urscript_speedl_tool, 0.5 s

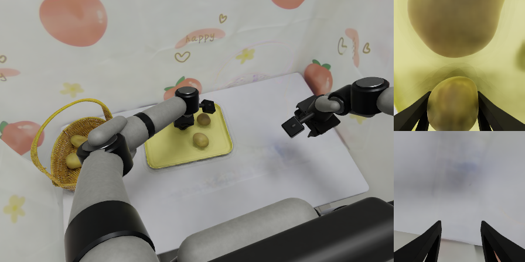R 324 664 361, 0 100 1, -49 -1 87, 43. L -54 799 460, -8 100 1, 16 2 -99, 46. Camera 822, 0 88 47, 100 0 0

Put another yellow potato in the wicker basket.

speedl(in_tool([0.000, 0.000, 0.000, 0.00, 0.00, 0.00]), a=5) # right
rq_move(127) # right
speedl(in_tool([-0.008, 0.002, -0.031, 0.01, 0.01, 0.00]), a=5) # left
rq_move(169) # left
